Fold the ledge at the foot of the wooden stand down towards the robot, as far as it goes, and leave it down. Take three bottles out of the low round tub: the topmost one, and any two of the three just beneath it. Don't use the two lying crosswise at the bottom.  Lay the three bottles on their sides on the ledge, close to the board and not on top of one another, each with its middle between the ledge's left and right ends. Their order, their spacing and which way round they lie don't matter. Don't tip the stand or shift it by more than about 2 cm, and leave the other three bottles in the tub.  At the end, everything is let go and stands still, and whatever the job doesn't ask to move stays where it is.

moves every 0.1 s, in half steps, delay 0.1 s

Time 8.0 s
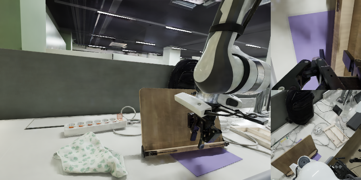C508 R562564368495599514471485595040e575405306

R503492497
R503494500
hold
hold
hold
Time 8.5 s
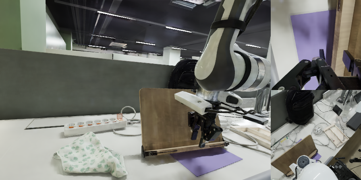C508 R562563367496599513471486595040e575404304

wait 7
R526500509
R556496516
R578492523
R591490530
R592488534
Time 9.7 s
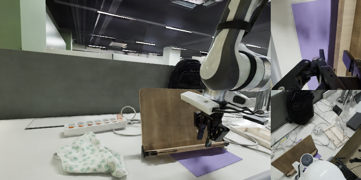C508 R570562368497599513473486595040e578404304

R588486535
R584486536
R584488539
R579488540
R579490543
